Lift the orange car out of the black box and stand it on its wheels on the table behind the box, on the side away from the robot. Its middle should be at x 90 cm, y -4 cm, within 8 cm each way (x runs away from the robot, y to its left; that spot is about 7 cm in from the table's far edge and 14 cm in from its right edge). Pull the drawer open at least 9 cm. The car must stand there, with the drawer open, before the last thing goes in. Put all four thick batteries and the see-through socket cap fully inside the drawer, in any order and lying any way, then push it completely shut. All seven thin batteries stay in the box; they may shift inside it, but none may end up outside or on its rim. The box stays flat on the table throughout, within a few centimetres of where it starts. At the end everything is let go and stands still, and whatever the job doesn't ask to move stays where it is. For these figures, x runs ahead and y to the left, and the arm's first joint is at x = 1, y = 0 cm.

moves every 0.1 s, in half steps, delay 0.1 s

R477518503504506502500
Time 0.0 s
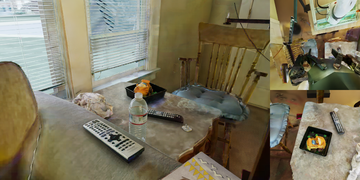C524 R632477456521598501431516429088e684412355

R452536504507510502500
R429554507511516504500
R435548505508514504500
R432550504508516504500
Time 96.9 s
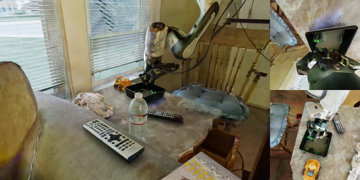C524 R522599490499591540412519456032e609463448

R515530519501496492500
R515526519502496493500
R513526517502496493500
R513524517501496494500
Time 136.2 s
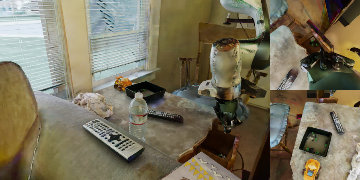C524 R590608396528595510527502404000e613451446

R490498477476450488500
R494502472475452487500
R502512463475452487500
R510520454473452485500
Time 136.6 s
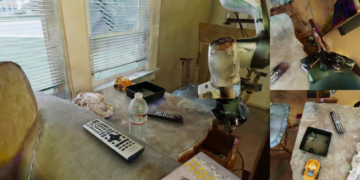C524 R591607394532595507550490414000e613451446

R520530447472452484500
R524534443474452482500
R526538442474450482500
R526542445474450482500
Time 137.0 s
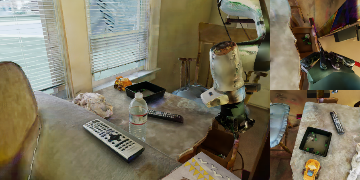C524 R596609387536593504569476431000e611456447

R525546448474452482500
R525548450475452481500
R522550453475452481500
R520550454475452481500
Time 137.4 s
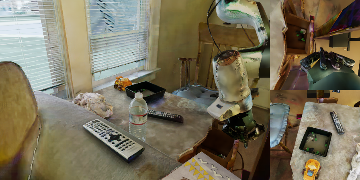C524 R601613380542591503581464454000e607462446

R517554459478462484500
R513554465483472488500
R511550471488482491500
R507548479492490493500
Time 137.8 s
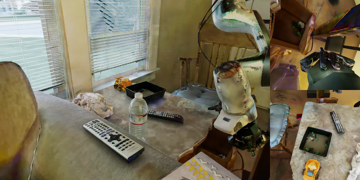C524 R606618375548588503586455475000e603470445

R501544484496494495500
R497542490498496497500
R495540491
R495540491
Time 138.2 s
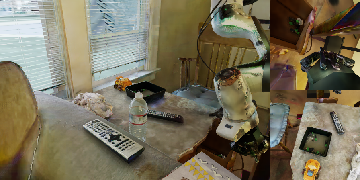C524 R607621373549587503585453477000e601474444

R497540490
R495538491
R494532492
R492528493
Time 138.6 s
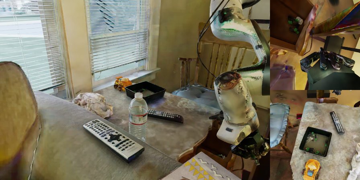C524 R608623373549587503585452477000e601476444

R492524493
R491522495
R491522495
R492518493
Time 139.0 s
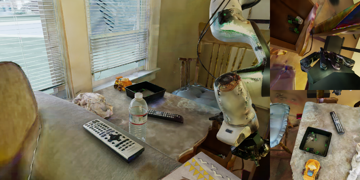C524 R608625373549587503585452477000e600477444

R495514494
R496508495
hold
hold
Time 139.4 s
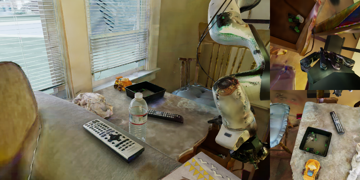C524 R607627372550587503585452478000e599479443

R501496502
R501496502
R501496502
R501496502
R501496502
R501496502
R501496502
R501496502
R500508503
R500520503
R498528504
R497536500
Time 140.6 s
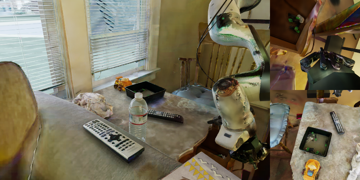C524 R607627372550587504585452478000e599480443

R495536494
R496534488
R489526493500498503500
R485520497501494504500
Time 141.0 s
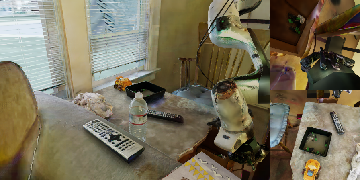C524 R607631373549587503585453478000e599482443

R473516511505486509500
R463514521508480514500
R450510534512474519500
R441506545516468521500
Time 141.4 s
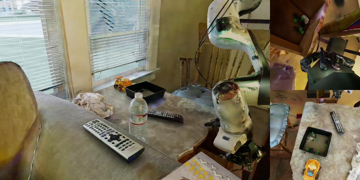C524 R605632375545589507589457483000e599482442

R431502558521464524500
R420498567525462526500
R417496569528462526500
R417494569528464526500
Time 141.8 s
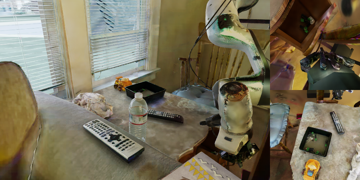C524 R598634381534592518594466497000e595479439

R421492564528466526500
R426492557527470525500
R437492546522478518500
R444490538521482517500
